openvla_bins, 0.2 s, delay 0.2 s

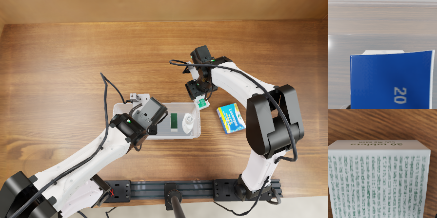R 140 -72 821, -4 19 98, 92 -37 11, 66. L -75 45 715, -3 -8 100, 100 -2 2, 37. Camera 788, 0 -30 -95

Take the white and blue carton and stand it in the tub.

128 128 128 128 128 128 102 129 128 128 128 128 128 166
